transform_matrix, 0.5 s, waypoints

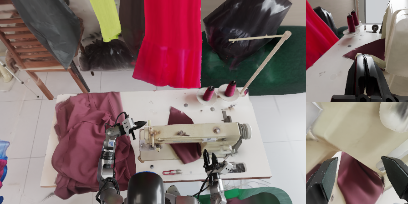R 228 -295 108, 98 -1 -18, -14 -69 -71, 65. L 379 21 162, 33 -93 -14, -94 -32 -9, 0. Camera 19 -19 1122, 44 -1 -90, -4 -100 -1
right matrix: 0.119 -0.140 0.983 0.228 -0.721 -0.693 -0.012 -0.295 0.683 -0.707 -0.184 0.108; gripper: 0.065
left matrix: -0.045 -0.943 0.329 0.379 -0.160 -0.319 -0.934 0.021 0.986 -0.094 -0.136 0.162; gripper: 0.000

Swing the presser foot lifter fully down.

right matrix: 0.124 -0.126 0.984 0.201 -0.723 -0.691 0.003 -0.292 0.679 -0.712 -0.177 0.125; gripper: 0.066
left matrix: -0.048 -0.944 0.325 0.383 -0.147 -0.315 -0.938 0.008 0.988 -0.093 -0.123 0.167
